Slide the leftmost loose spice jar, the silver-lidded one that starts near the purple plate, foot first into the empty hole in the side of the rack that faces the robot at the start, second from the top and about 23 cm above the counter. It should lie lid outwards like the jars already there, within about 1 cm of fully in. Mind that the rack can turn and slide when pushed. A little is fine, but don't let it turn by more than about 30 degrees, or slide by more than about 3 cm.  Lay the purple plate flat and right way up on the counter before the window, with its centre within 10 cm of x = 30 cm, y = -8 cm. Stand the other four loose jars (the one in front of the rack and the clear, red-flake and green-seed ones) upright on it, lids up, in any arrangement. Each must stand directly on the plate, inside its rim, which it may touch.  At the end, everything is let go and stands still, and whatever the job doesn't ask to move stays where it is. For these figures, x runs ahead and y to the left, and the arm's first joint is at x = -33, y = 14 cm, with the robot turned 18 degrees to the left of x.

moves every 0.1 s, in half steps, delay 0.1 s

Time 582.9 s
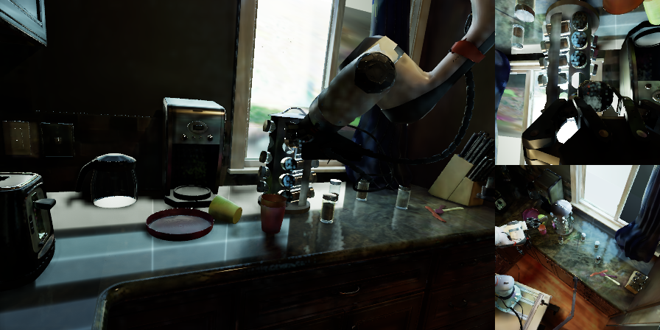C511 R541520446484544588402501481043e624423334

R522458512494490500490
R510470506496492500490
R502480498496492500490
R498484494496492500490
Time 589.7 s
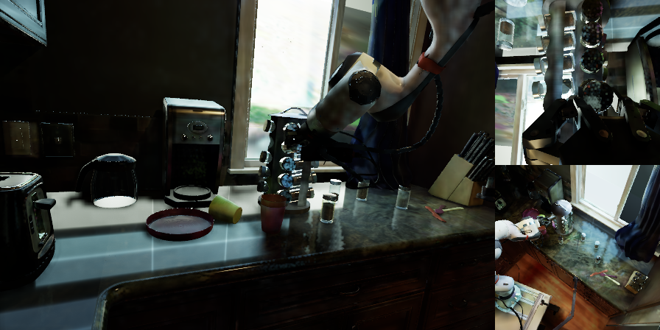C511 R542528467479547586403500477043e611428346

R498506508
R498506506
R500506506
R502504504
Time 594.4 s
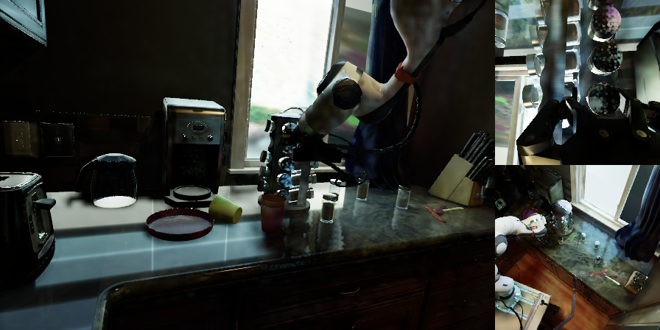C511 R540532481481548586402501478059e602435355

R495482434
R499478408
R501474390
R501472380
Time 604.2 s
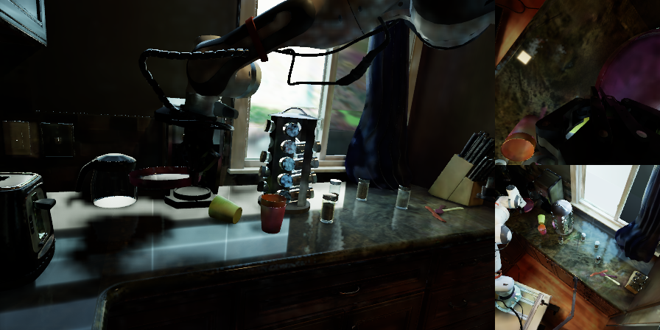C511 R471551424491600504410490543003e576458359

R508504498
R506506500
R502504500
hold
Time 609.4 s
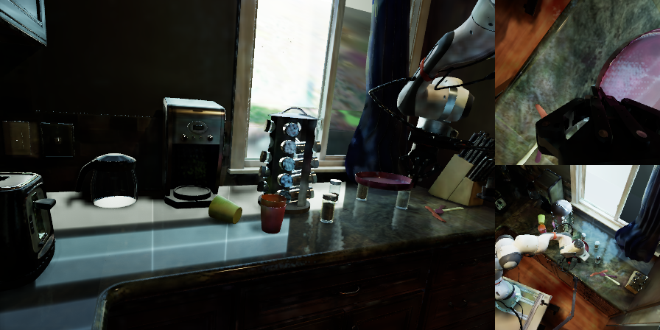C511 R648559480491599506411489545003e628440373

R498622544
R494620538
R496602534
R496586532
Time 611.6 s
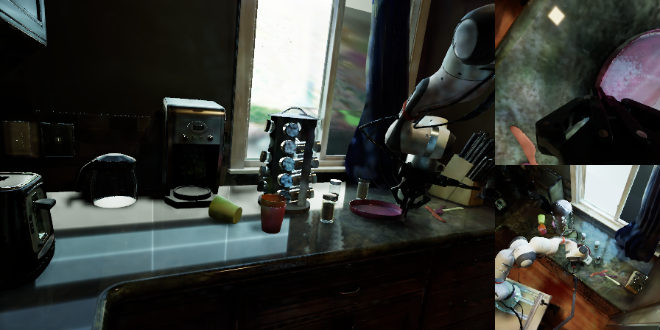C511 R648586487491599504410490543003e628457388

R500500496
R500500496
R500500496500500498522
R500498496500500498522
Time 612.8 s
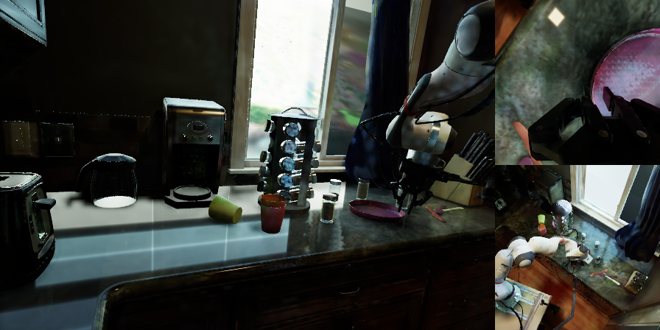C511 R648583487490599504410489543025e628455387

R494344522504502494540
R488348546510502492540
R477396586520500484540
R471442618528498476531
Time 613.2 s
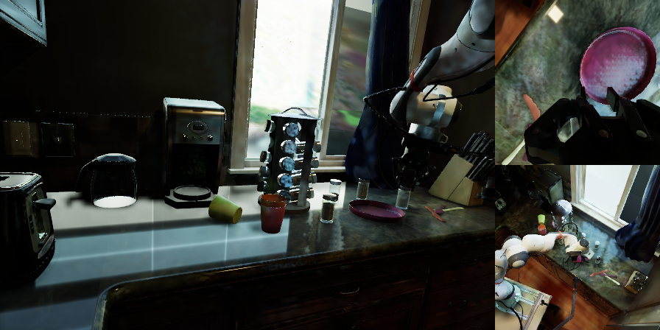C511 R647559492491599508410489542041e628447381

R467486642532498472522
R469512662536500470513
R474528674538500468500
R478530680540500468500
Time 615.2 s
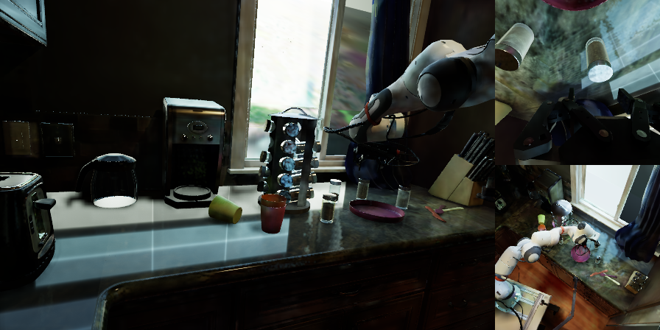C511 R636558542518587546407500536068e618477397

hold
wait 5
R492512500
R484524502
R484548502
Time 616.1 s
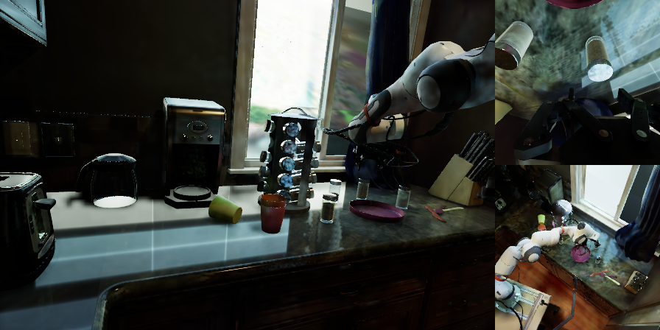C511 R635559542519587546407501536068e618478397

R484570504
R490576506
R494576508
R496556508
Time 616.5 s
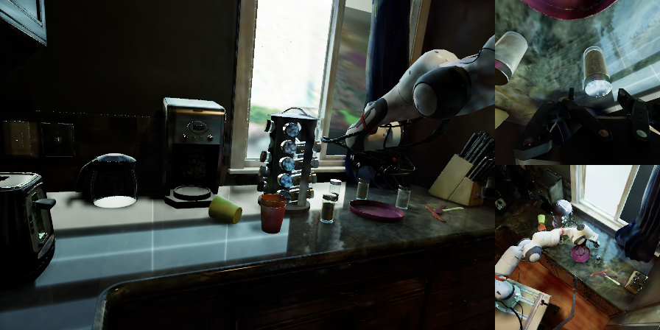C511 R634567541519587545407502536068e617482398

R498538510
R498518510
R500506508
R502500508
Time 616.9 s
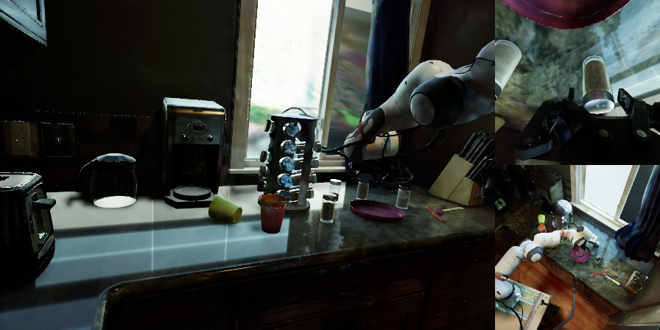C511 R633573542520587546407502536068e616486399

R502500506
R502502506
R502502504
R500504504500498504460
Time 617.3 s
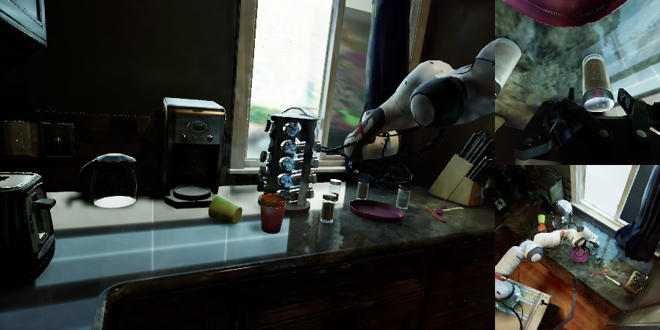C511 R633573542520587546407502536068e617486399

R498504504500498504460
R498504502500498502460
R498502502500498500460
R498488500500498500460
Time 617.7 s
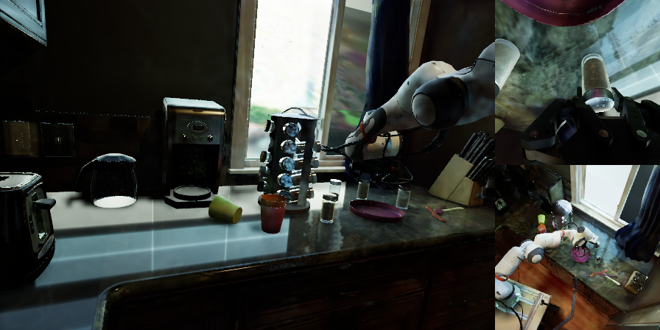C511 R634573542518587546407500537046e618486399

R498474500500498498460
R498448500500498498460
R500424498498498498460
R502416494
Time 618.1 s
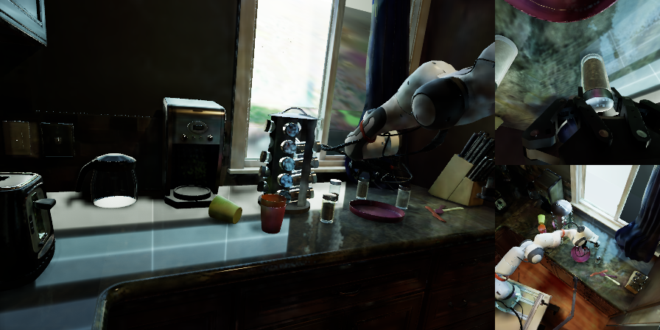C511 R633571544518586547407500536043e618486399

R506416486
R508434482494500500490
R508452478492500498490
R508472476492500498490
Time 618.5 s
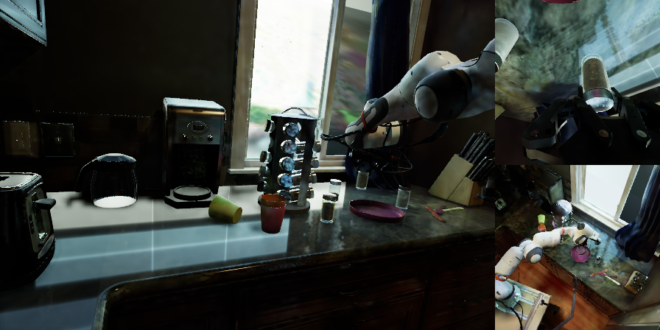C511 R632561546518585549407499536043e618482399

R506484474490500498490
R506488474492500498490
R506488474492500498490
R506488476492500498490
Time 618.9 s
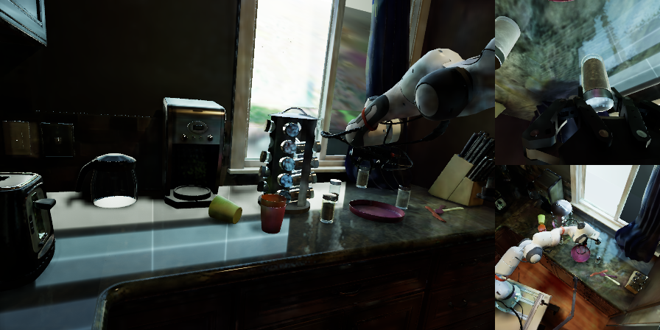C511 R633560546518585549407499536043e618482398

R506488476492500498490
R506488476492500498490
R504490480494500498490
R500494484
R498500490
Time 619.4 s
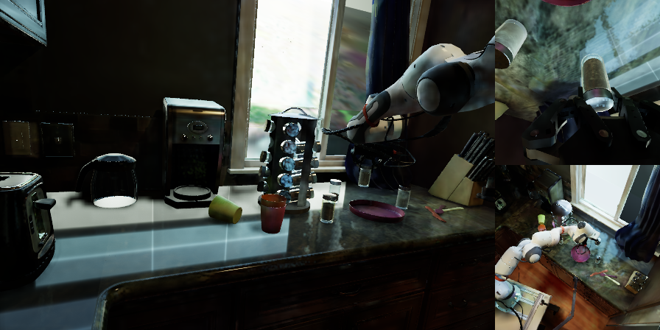C511 R633558543518587547407500536043e618479398

R498504496
R500506500
R502504504
R502500506
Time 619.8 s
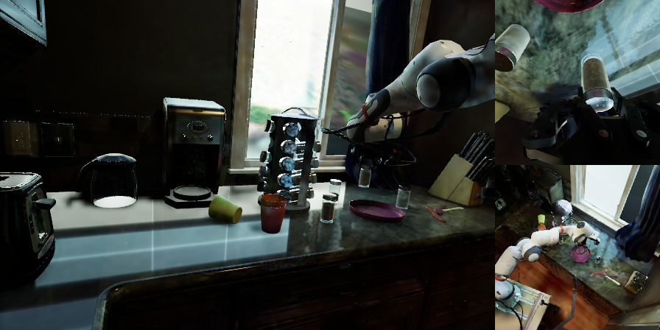C511 R633558542518587545407501536043e617477397

R502498508
R500498508
R498500508
R498500508
R498500508
R498498492
R498498478
R496498444
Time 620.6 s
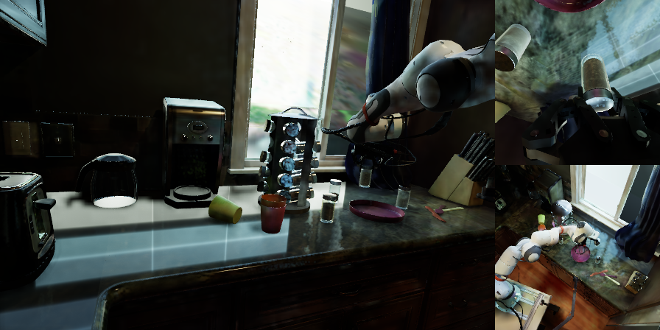C511 R633558542518587546407501536043e617476397

R493498410
R491496370
R489492338
R489512334
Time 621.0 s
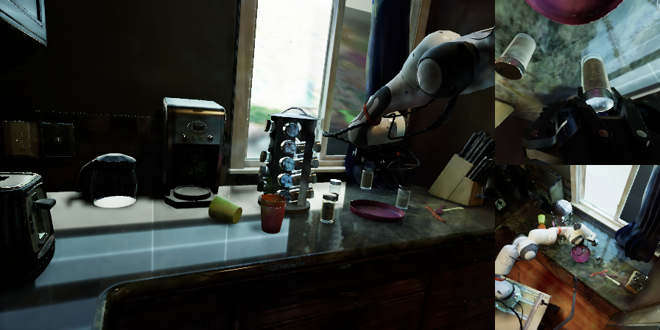C511 R633559534519586548406502535043e614469393

R489534342
R491556380
R495568418
R500558452
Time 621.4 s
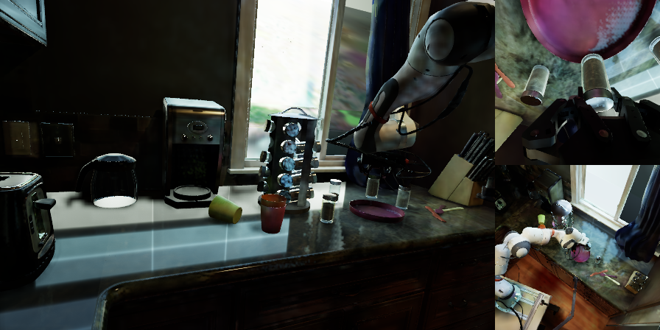C511 R631564516519587546406502535043e610457385

R498546476
R496530492
R494522500504502504490
R494514504504502504490
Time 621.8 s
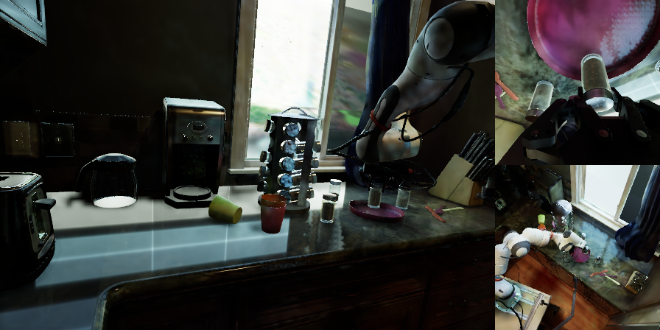C511 R632570511519587545406503535043e610457385

R496510504504502504490
R496508506504502504490
R498508506504502504490
R498508506504502504490
R498508506504502504490
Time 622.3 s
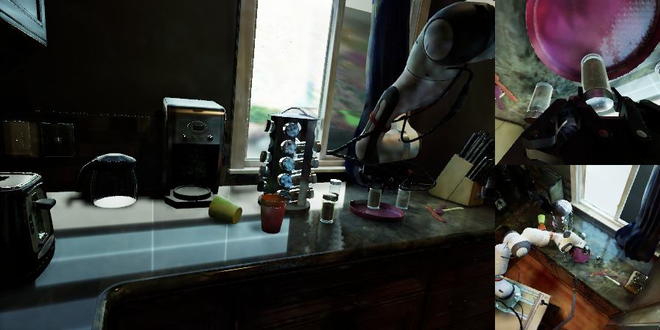C511 R632571511519587545406503534043e610458385

R498506504
R500506502
R500502502
hold
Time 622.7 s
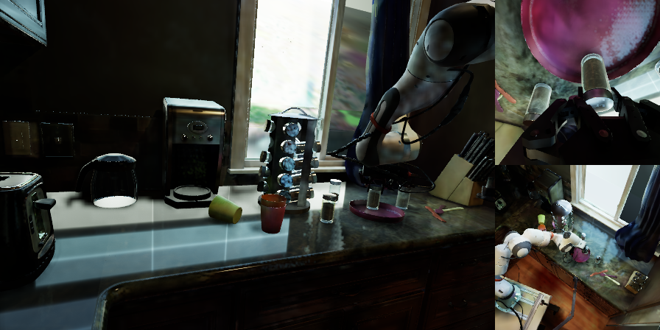C511 R631572512518587546406501535043e610458386

hold
hold
R498498500500500500516
R500498500500500500516
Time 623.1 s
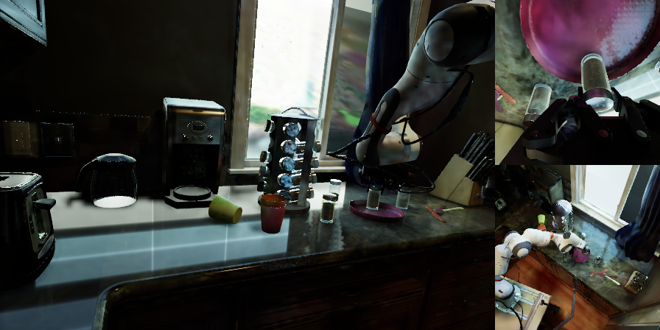C511 R631572512518587546406501535043e611458386

R500498500500500500516
R500498500500500500511
R500486498
R500472498
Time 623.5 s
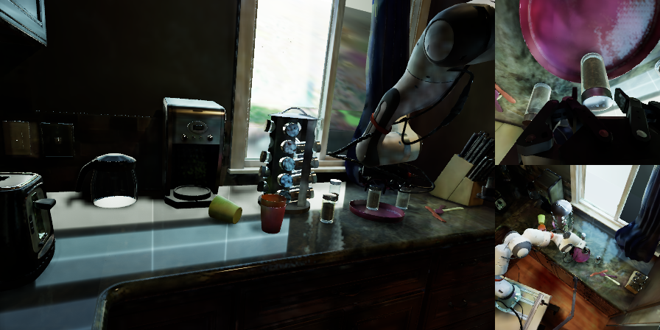C511 R631572512518587546406501535059e611458386

R500444498
R500418496
R488398498494496500508
R474390496490492500508
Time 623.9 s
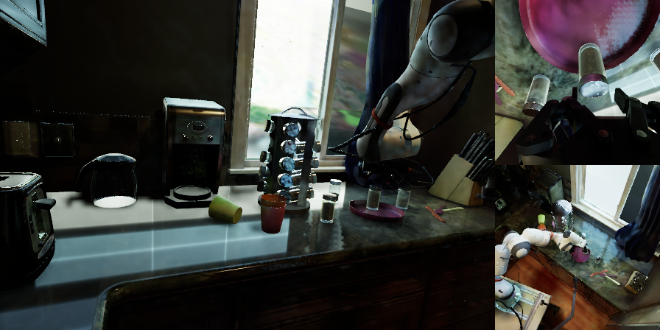C511 R631565514517586549406500535060e611456384

R434424505480474500507
R404460515472460500500
R380498525468448500500
R372520539466442502500
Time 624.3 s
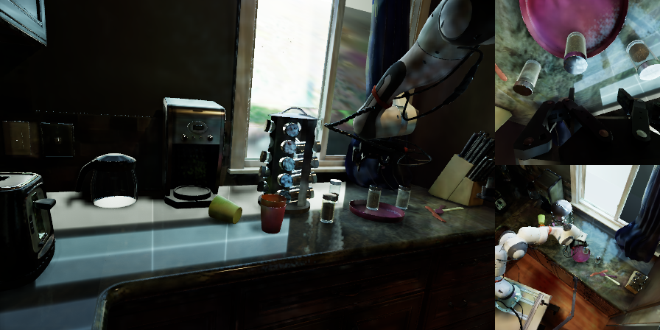C511 R621553516512589544403501524068e613451381

R384530545468444502500
R396536551472448502500
R416536547478458502500
R430534541482466502500
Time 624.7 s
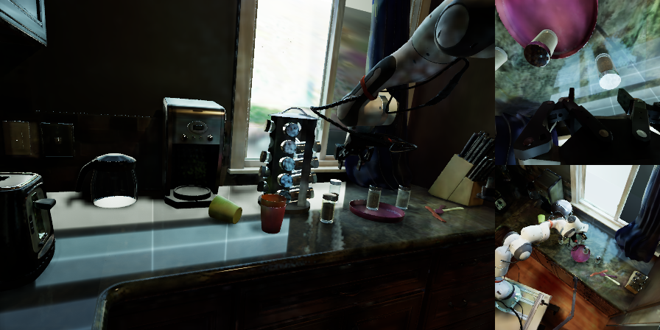C511 R606554519503594534400503501068e615456385

R448530530486476504500
R460524522488480504500
R472518514490486504500
R480514506492490504500
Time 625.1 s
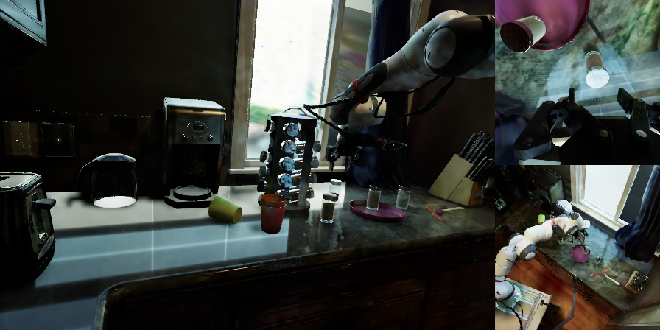C511 R599557524499596528401503488068e615465391

R484512502492492504500
R484512498492492504500
R484512496494494504500
R484514494494494504500
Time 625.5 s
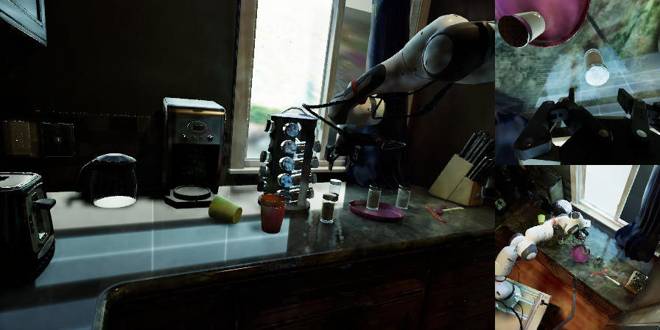C511 R598557525499596528401503487068e615467392

R486512496494494504500
R490508496496496502500
R494504500
hold
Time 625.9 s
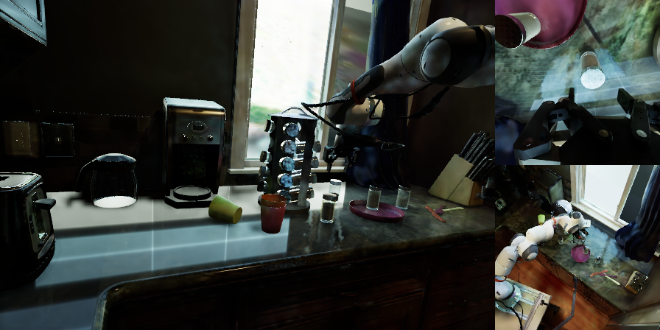C511 R596558525497597525401501484068e615469393

hold
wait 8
R502512498
R502526498
R502550498
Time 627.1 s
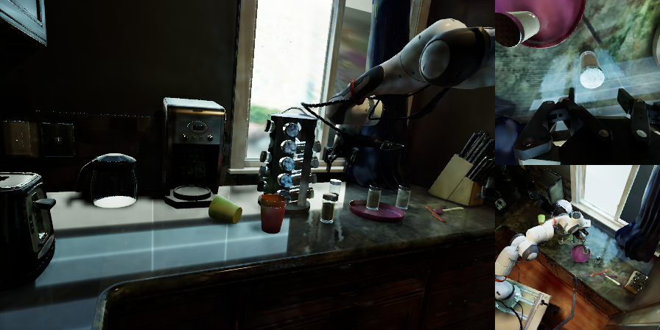C511 R596559525496597525401501484068e615470393

R504572500
R502576502
R502574508
R500554510
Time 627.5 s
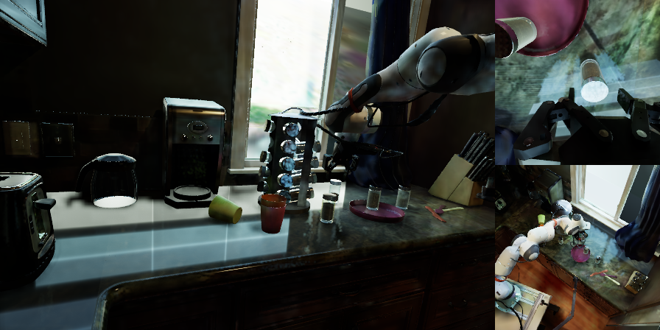C511 R597568524497597523401501484068e614473395

R498536510506500502500
R498516512506500504500
R496504512506500504500
R496500512506500504500
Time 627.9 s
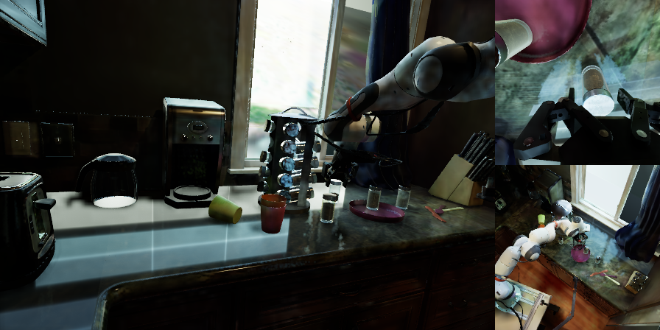C511 R597574523498597523401501484068e614476396

R496498510506500502500
R496500510506500502500
R496500510506500502500
R498500508504500502460
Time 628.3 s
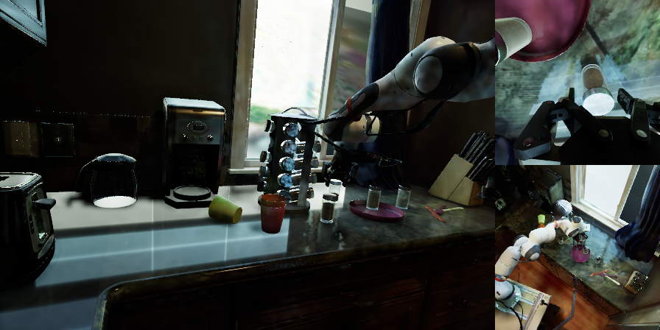C511 R597573524497597524401501484068e614476396

R500502504502500502460
R502504500502500500460
R502504500500500500460
R500490498500498500460
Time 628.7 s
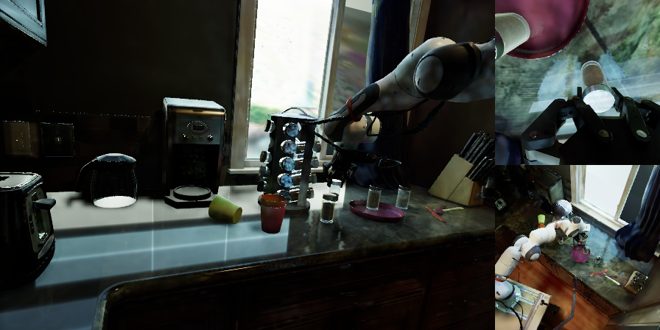C511 R596573525496597525401500484045e614476396

R500476496500498500460
R500450496500500500460
R500424496498500500460
R500412496
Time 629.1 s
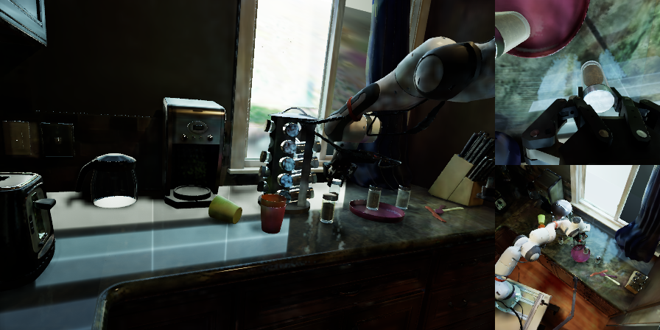C511 R596572526496596526401500484043e615475396

R502410490
R504428486
R506446484
R506466484494500498490
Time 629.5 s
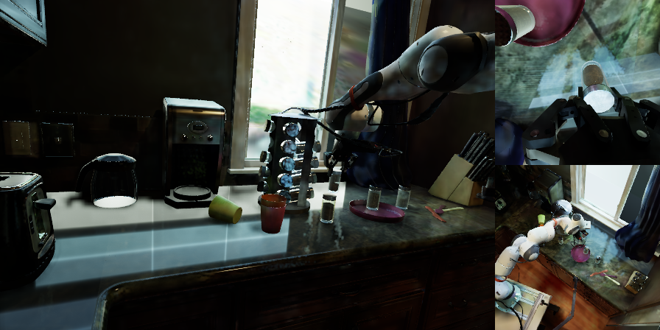C511 R596563527495596527401500484043e615472394

R506478484494500496490
R506484484494500496490
R506484484494500496490
R506484484494500496490
R506484484494500496490
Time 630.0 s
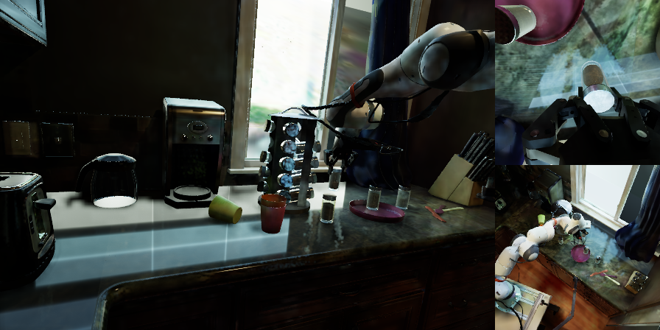C511 R596560527495596527401499484043e615471394

R506484488
R506484492
R504490496
R504496498
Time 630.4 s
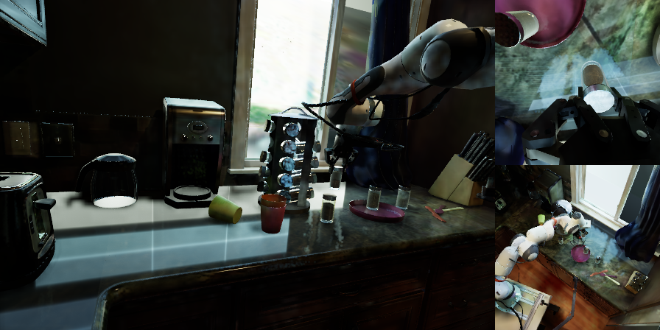C511 R596559525496597525401500484043e615469393

R502502498
R502506500
R502506500
R500504500
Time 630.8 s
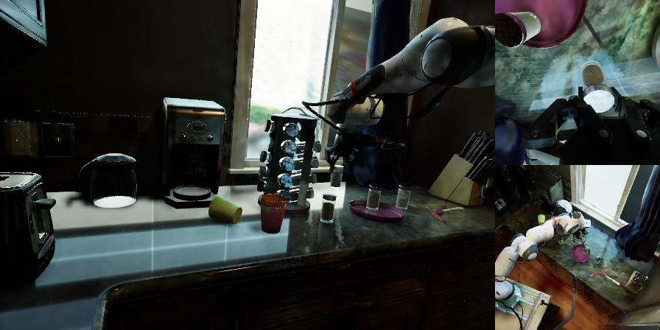C511 R596558525496597525401500483043e615469393

hold
hold
hold
hold
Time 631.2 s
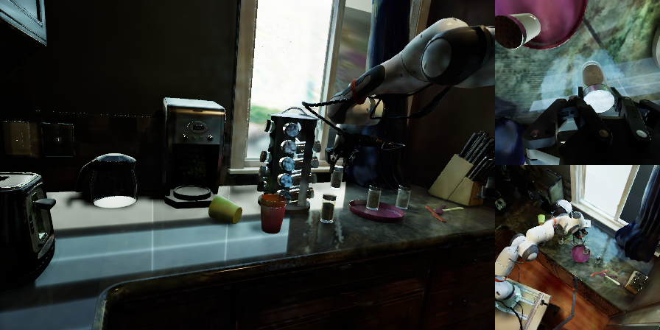C511 R596558524496597524401500484043e615469393

R508500492
R518500480
R538498454
R551492432
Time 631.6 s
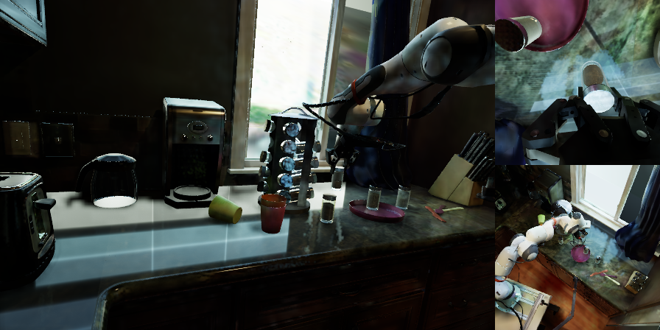C511 R598559523497597524401501485043e616467392

R569490401
R581486377
R577506377502494502490
R567528385502494504490
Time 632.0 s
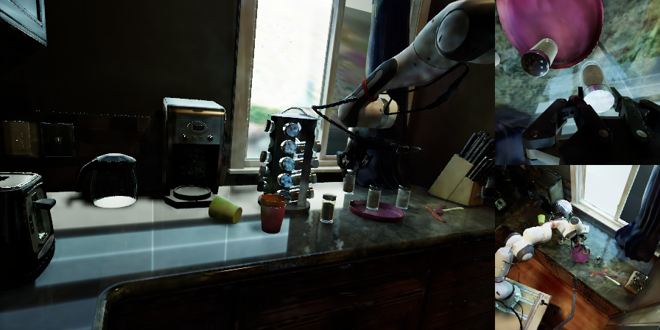C511 R608560513499597525401502487043e618457387

R541548416502492504490
R518562446502492504490
R498554476504494506490
R488542494504494506490
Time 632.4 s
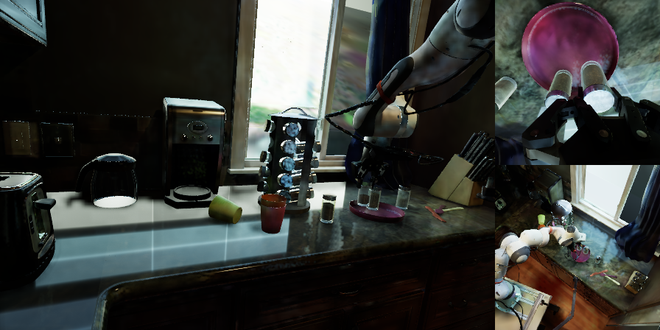C511 R616567500500597523401503486043e621449381

R486528508504494506490
R488520516506494506490
R490512520506494506490
R490508520506496508490
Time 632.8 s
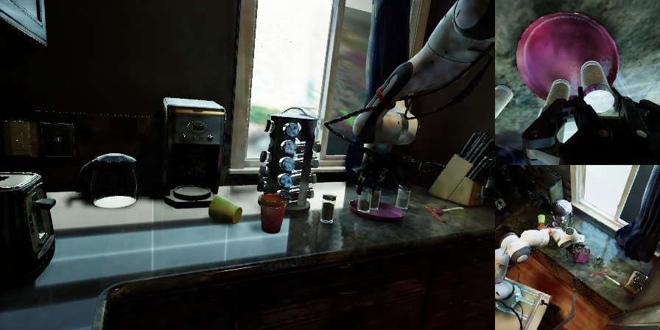C511 R616571498500597523401503486043e620450382

R490506520504496508490
R490506520504496508490
R490504520504494506490
R492504520504496504490
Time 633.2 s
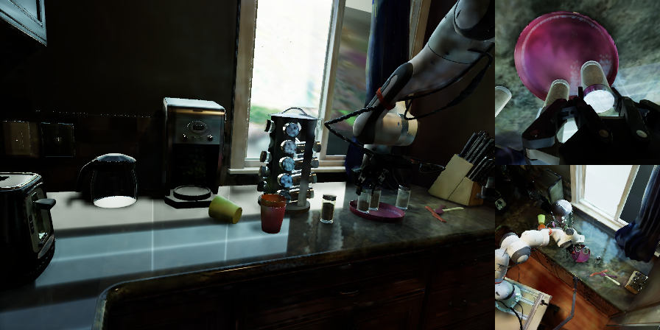C511 R616572498498597523401502486043e621450382

R494504518
R496502514
R496502510
R498500506
